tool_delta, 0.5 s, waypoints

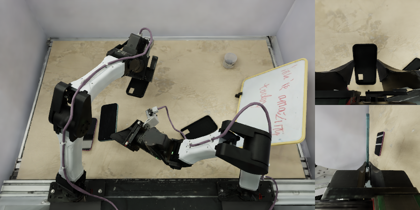R -151 823 327, -79 24 56, 32 95 3, 8. L -68 840 600, 21 83 52, 95 -4 -31, 75. Camera 957, 0 88 48, 100 0 0

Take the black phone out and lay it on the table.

R505555514492503499492 L510572506486499523483
